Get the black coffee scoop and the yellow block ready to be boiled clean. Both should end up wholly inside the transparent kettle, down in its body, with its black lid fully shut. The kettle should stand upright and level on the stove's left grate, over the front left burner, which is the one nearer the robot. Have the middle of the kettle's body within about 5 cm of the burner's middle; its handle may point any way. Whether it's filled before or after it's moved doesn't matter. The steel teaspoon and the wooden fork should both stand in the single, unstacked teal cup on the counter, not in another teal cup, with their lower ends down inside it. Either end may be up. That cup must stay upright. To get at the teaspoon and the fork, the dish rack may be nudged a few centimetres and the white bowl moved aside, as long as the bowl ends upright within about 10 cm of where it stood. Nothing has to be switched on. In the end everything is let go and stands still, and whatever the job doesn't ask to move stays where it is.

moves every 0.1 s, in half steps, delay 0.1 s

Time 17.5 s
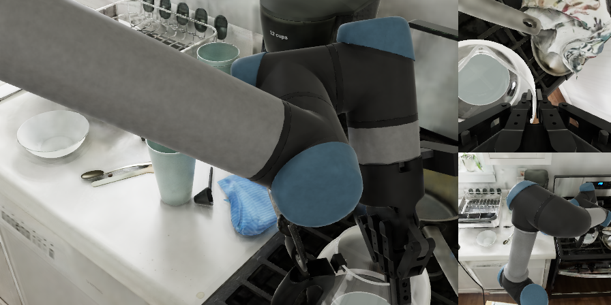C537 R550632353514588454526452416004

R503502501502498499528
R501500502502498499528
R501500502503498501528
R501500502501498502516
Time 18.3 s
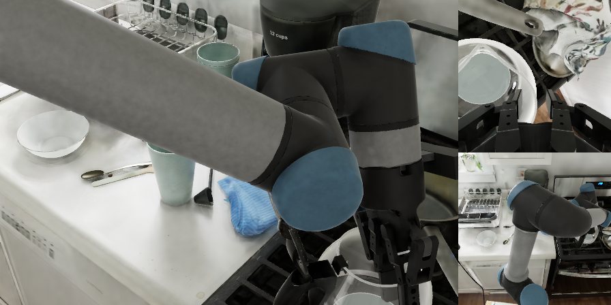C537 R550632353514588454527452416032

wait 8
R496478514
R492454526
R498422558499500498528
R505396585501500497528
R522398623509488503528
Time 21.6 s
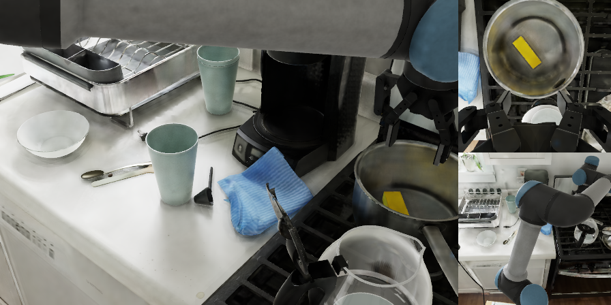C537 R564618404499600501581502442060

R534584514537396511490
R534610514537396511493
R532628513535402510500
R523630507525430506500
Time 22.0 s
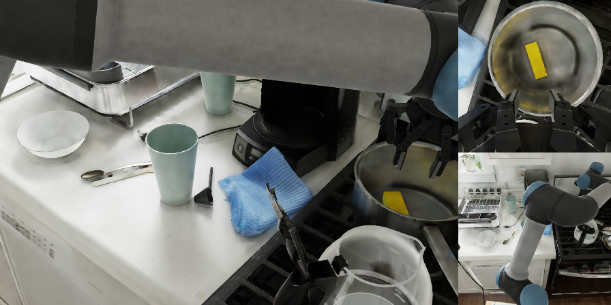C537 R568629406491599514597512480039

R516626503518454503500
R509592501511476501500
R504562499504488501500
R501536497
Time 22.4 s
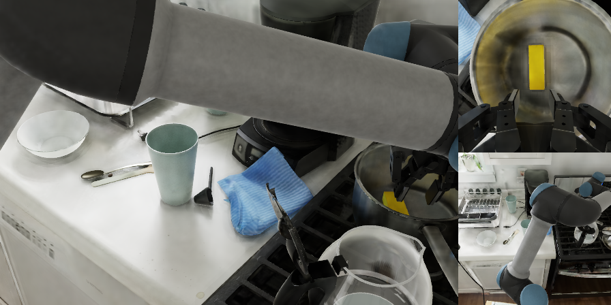C537 R570642407487597519599514500039

R499520498
R499512498
R499508498
R499506498
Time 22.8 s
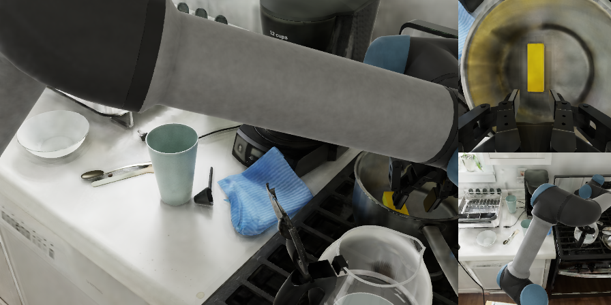C537 R570644407486597519599514501039

R499502498
hold
hold
hold
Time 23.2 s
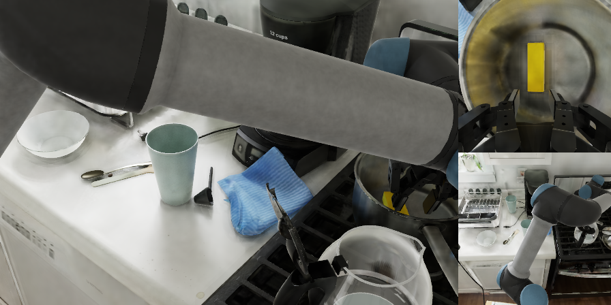C537 R570645407486597519599514501039

hold
R500514500
R499530503
R497548505497500499500
R496560508
R496560508
R496556508
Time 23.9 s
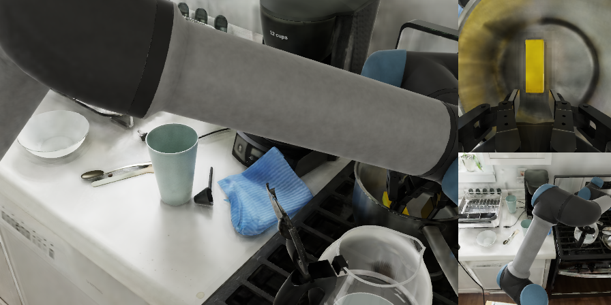C537 R570650407486597518599514500039

R496542508
R496532508
R496520508
R497512505
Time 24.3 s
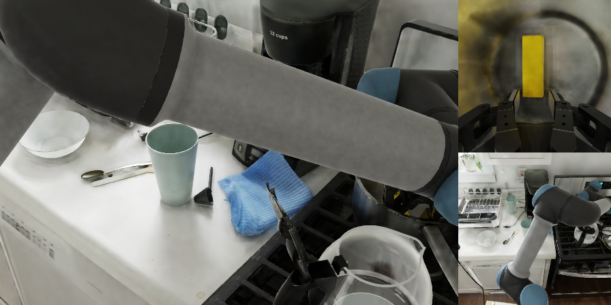C537 R570655407487598518599513500039

R497506505
R497504505
R497502505500500500461
R497502505500500500461
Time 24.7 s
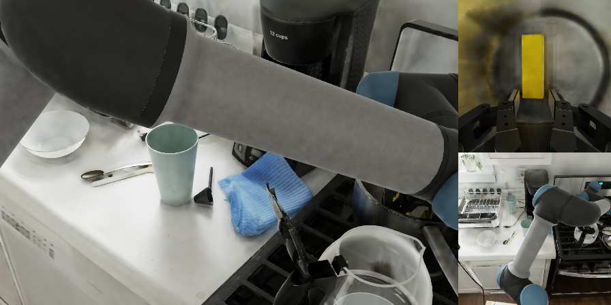C537 R569656407487598518599513500039

R497502505500500500461
R499502504
R499500503500500500473
R499500503500500500473
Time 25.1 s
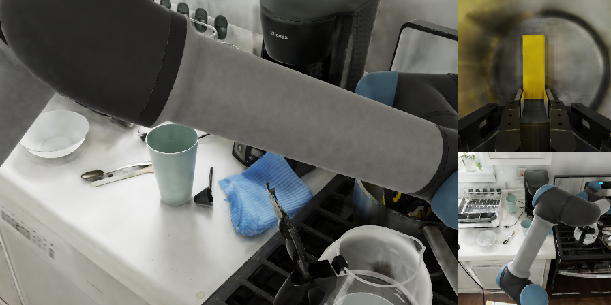C537 R569656408487598518599513500027

R500500500500500500473
R500502500
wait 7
R501480497
R503460497
R504432494
R508406491
R508370493
R508342493
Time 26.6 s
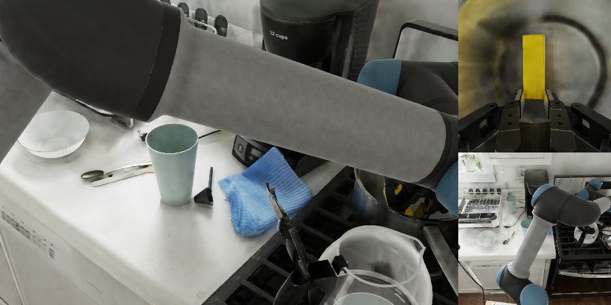C537 R569649408486597517599514500027

R508320493
R506306494
R501300483494504500490
R494298475489508499490
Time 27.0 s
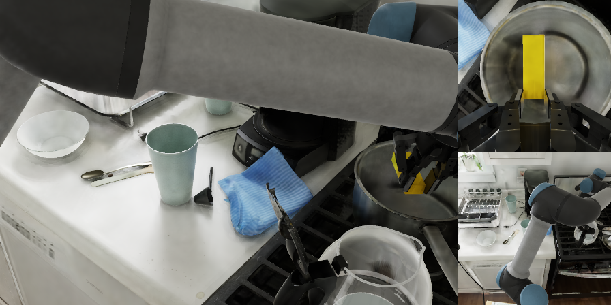C537 R570630407486597517599515500027

R468316435466526505490
R443336397444542508490
R418376361425558510490
R401410335411566512490
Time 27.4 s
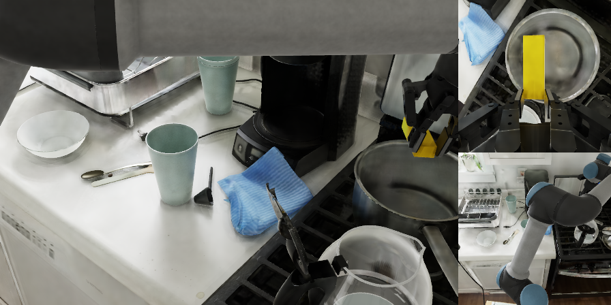C537 R565610399483599504598517486027

R392448321407570512490
R386474314407570512490
R392490327415562511490
R401498341423556509490
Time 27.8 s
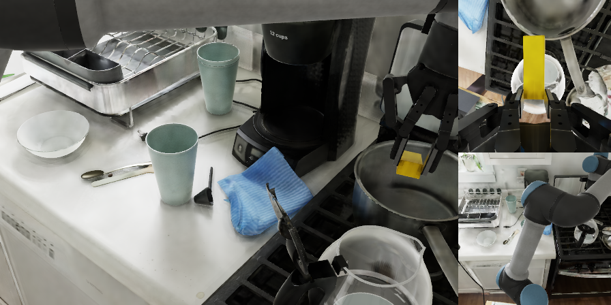C537 R552606378474592472588511454027

R430498382445540506490
R453496421463526504490
R474494454479514501490
R487492475489508499490
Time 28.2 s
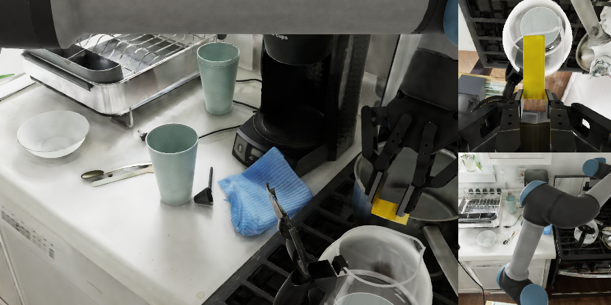C537 R545607366466584458580502440027

R493492485496504499490
R497490491
R498490494
R499492496
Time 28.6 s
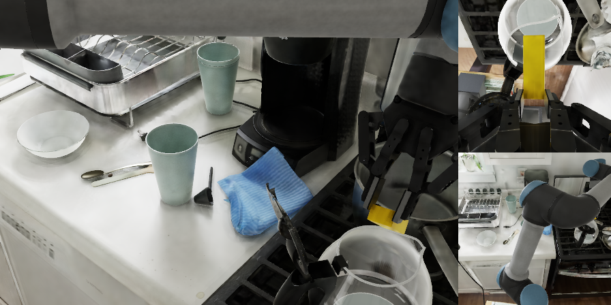C537 R543606364465583456578500438027

R502496499
R503498501
hold
hold
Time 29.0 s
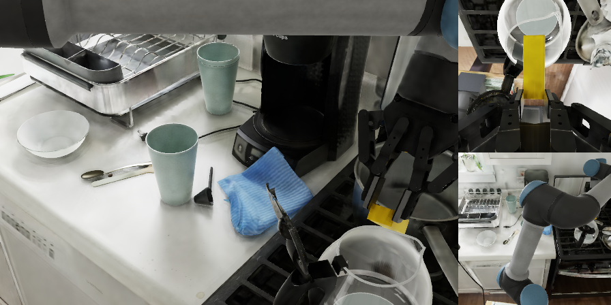C537 R544605363465583456578500438027

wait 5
R500526500
R500552500
R497582499
R494606496
R491620492
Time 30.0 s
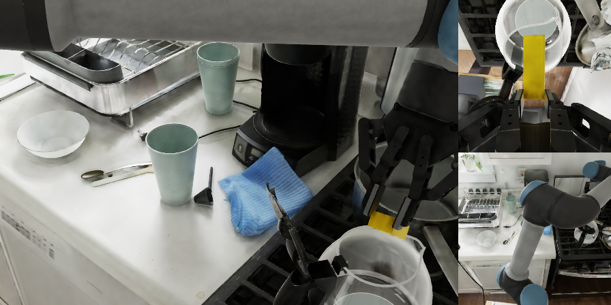C537 R544611363465583456578500438027

R489630491
R491616490
R491602490
R493578492
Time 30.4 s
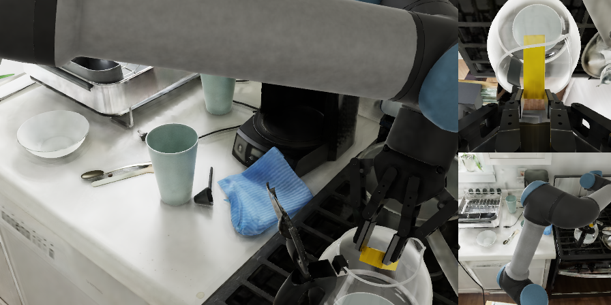C537 R543625363466583456578500438027

R493560492
R494540494
R496526493
R496516495
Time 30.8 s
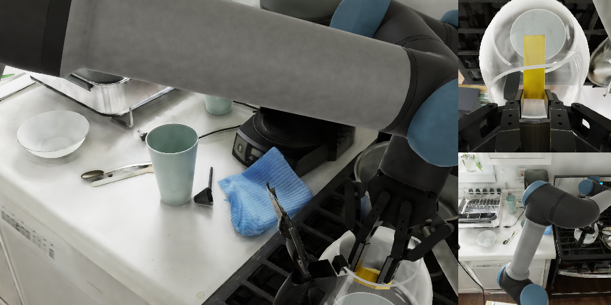C537 R543632363466583457578500438027

R496510495
R496506495498500501514
R497504497500500500506
R499500498500500500506
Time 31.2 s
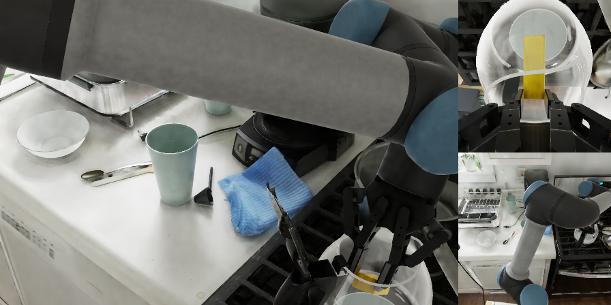C537 R542633362465583456578500438027

R500498500500500500506
hold
hold
hold
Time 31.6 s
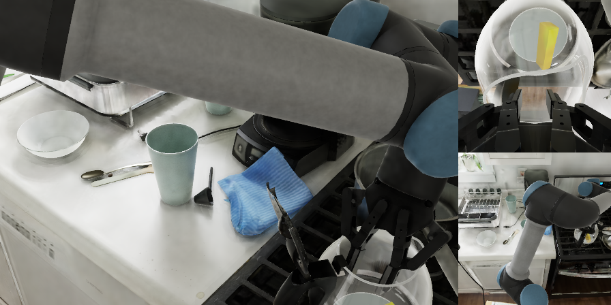C537 R542633362465583456578500438032

hold
hold
hold
hold
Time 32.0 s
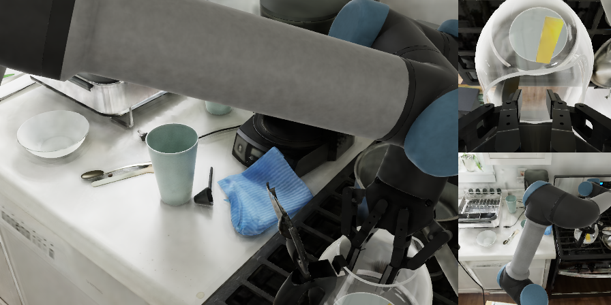C537 R542633362465583456578500438032

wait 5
R504478507
R509454514
R508426531508496497500
R507404548513490496500
R486412578534476489508
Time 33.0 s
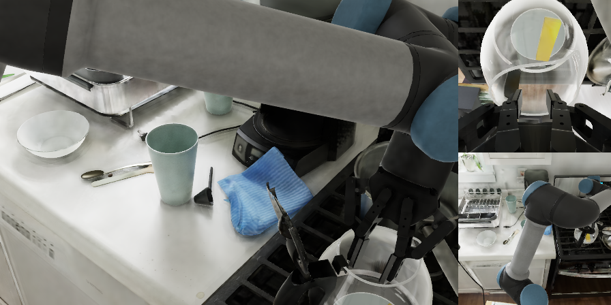C537 R543627364466584457579500438032

R466424602551462481508
R443444628566450476508
R426460646575442473508
R415476663573444472500
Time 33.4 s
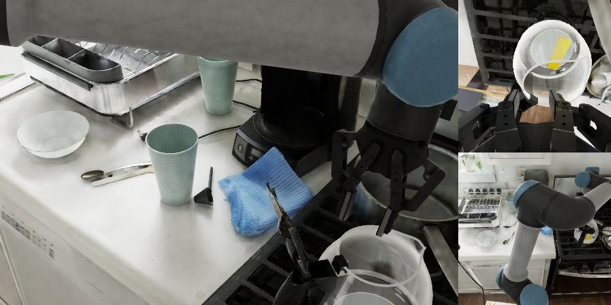C537 R539618377478593472587506452040

R405490672567446474500
R399506679556456479500
R395520680545464483500
R393530681535472486500
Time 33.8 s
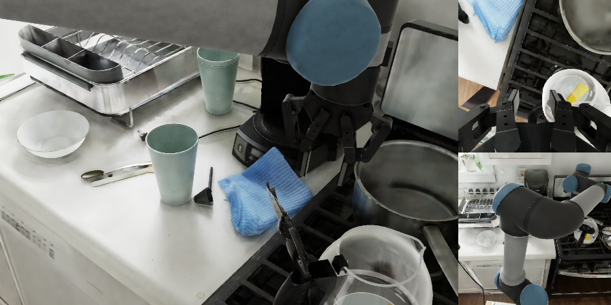C537 R528617398492600495596507473040

R393536681530476490500
R393540681527480491500
R393540681525482492500
R392542679525482492500
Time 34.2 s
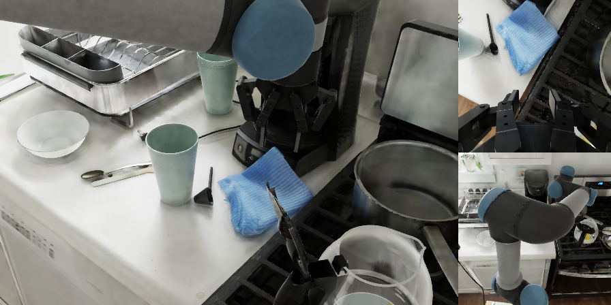C537 R516622419496600507598505483040

R391542679523482492500
R391542679523482492500
R391544679523482492500
R400564663509484495500
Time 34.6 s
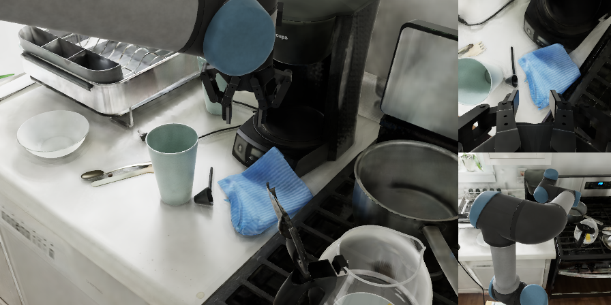C537 R503626441499599517600502491040

R408584648494484496500
R432610607468488498500
R452630571447490499500
R474630536437494500500
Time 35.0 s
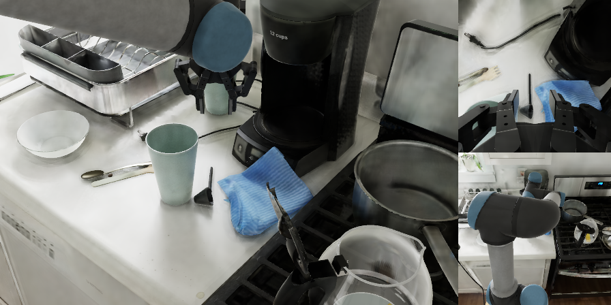C537 R493636457500599512600501497040

R488624515433496501500
R495592504448498500500
R499562498465498501500
R499536498479500501500
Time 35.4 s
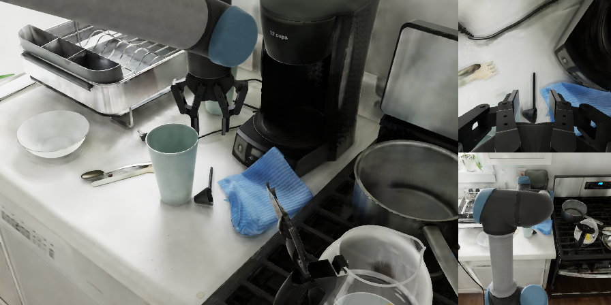C537 R492649459500599487600500498040

R499520498489500499500
R499512498
R499508498
R499506498
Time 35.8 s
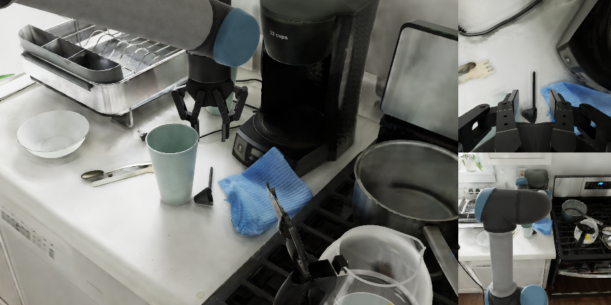C537 R492651459500598483600500498040

hold
hold
hold
hold
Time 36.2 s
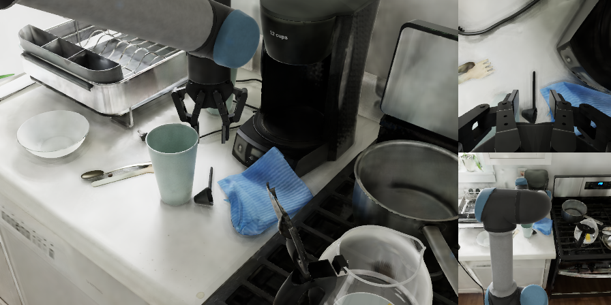C537 R492652459500598482600500498040

hold
R501516496501500502477
R500532494501498502477
R499554490501498502477
R499570485
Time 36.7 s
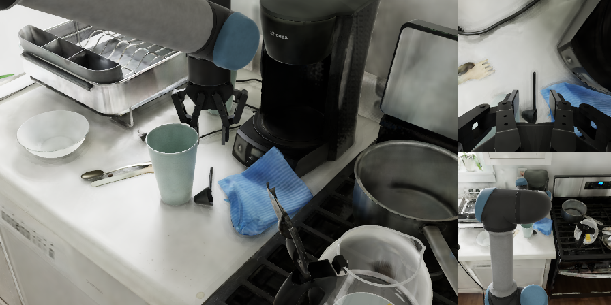C537 R492654459500598482600500499026

R499574484500500500491
R501576483
R501566485
R502554487
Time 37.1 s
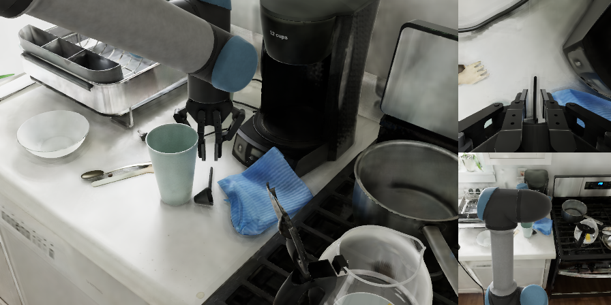C537 R491662457500598483600500499017

R501542489
R501530491
R502520493
R503512495
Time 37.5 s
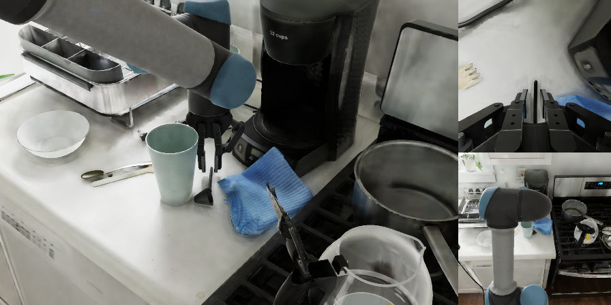C537 R491667457500598483600500499017

R503508495
R503504497
R503504497500500500483
R501502497500500500483
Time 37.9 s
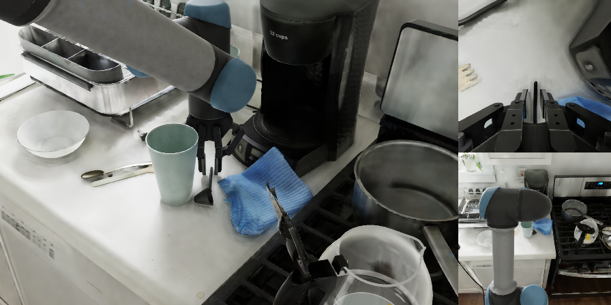C537 R492668456500598483600500499017

R501500497500500500483
hold
R500500500500500500495
R500500500500500500495
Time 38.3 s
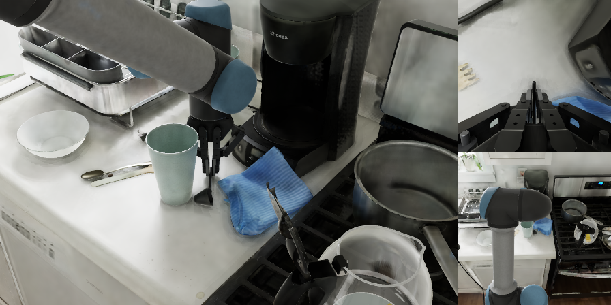C537 R492668456500598483600500499005

R500500500500500500495
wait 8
R503484503500496500495
R508470506500494500495
R511438509506490500495
R517408513515486499495
R516378516528486501495
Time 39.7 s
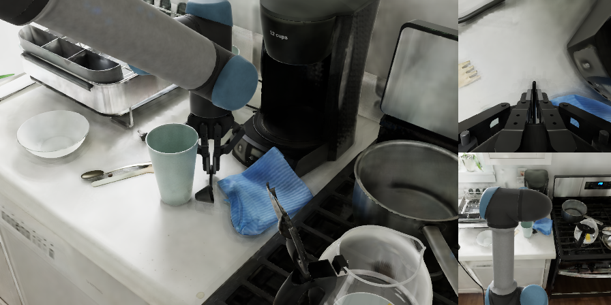C537 R492664456500599483600500502005

R512354517539486502495
R520338502547486501495
R524328484554488503495
R543334444556490503495
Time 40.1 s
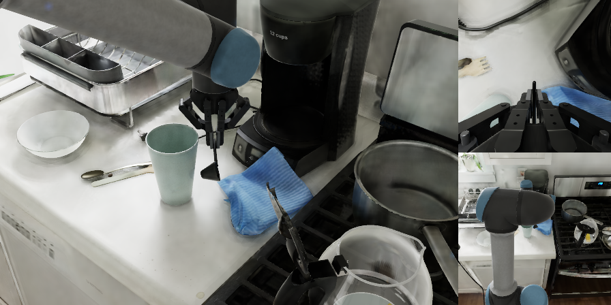C537 R494648457499600499600501508005

R558344407558492502495
R571354378556494503495
R580362360556496503495
R585368348554498503495
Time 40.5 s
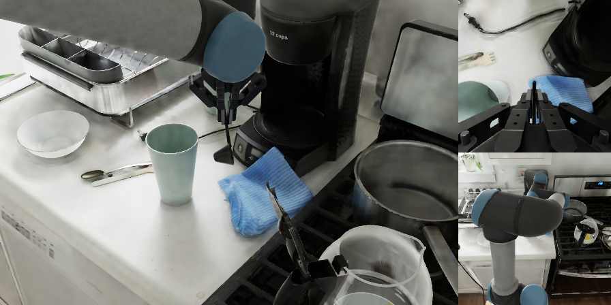C537 R502630446497598522599501511005

R589374342554498503495
R593384335552498504495
R598394331549498503495
R602412325543500503495
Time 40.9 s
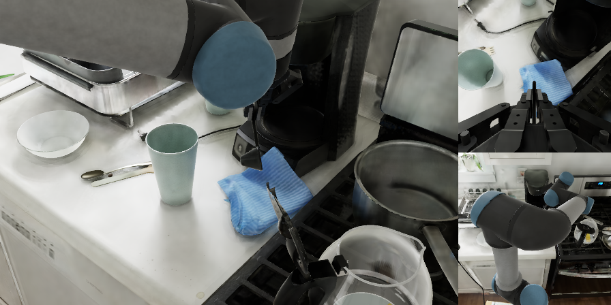C537 R513616427494590542599501512005

R608426321539500502495
R613440318534500501495
R616450316532500500495
R616458316530500501495
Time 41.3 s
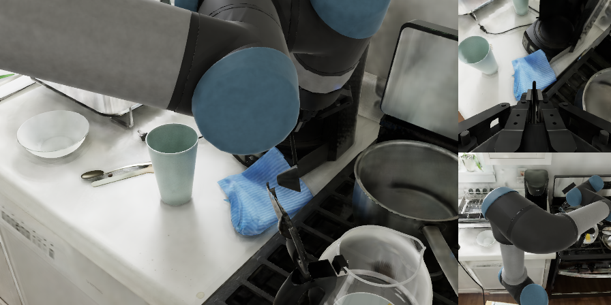C537 R526608405492583556599501512005

R616462316528500501495
R607466332525500500495
R599470345521500501495
R571478388517500501495
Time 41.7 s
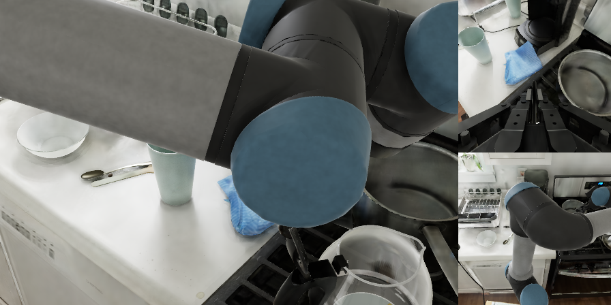C537 R539605384491576564599501513005

R548484427511500501495
R527490460506500500495
R515492480
R508494491
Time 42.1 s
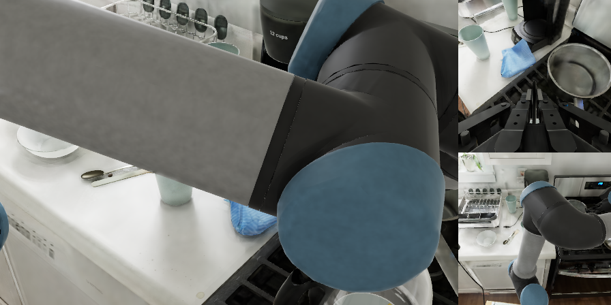C537 R544603375491573568599501513005

R505494496
R504496499
R503496501
hold
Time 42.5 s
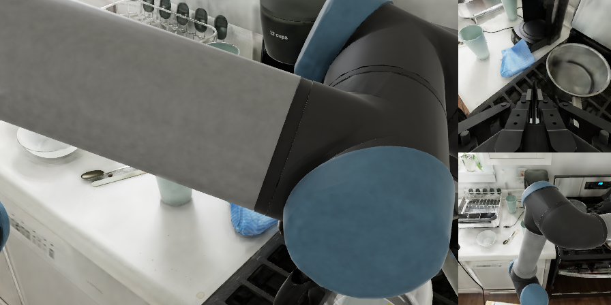C537 R545603375491573568599500513005

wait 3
R499528498
R498554494
R498588488
R499614484
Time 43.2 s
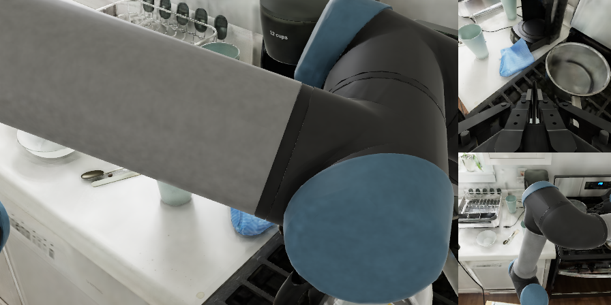C537 R545605375491573568599500513005

R501630479
R500640475
R501626477
R499610479
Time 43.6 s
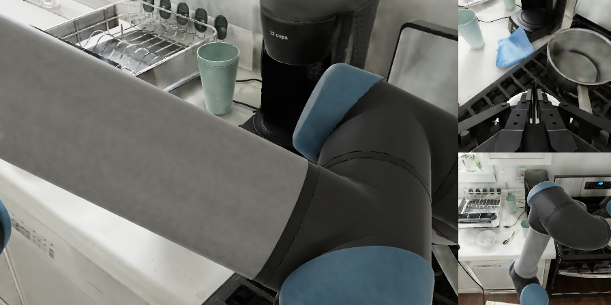C537 R546621372491573568599500513005

R499586484
R498566488
R497546491
R496530493
